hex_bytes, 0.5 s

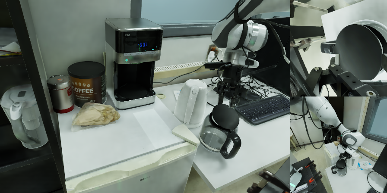R 373 434 649, -7 91 -41, -19 39 90, 71. Camera 657, 4 54 84, 100 -7 0

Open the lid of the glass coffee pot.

81452377C8057F47F0338
